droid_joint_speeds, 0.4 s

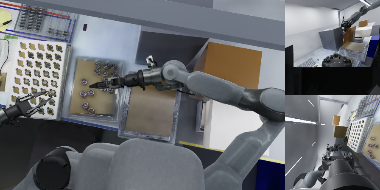R joints 20 55 -76 104 146 -30 -20, 282 214 378, -33 94 -10, 18 -4 -98, 70. L joints 133 -52 -92 -108 -42 -18 66, 227 418 278, 67 -63 -39, -73 -66 -19, 31. Camera 114 -4 1320, 18 4 -98, 19 -98 0

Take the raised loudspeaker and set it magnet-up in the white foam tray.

[0.05, 0.01, -0.07, 0.00, 0.02, 0.03, -0.05, 0.21, 0.18, 0.59, -0.18, 0.30, 0.60, 0.24, 0.03, 0.99]
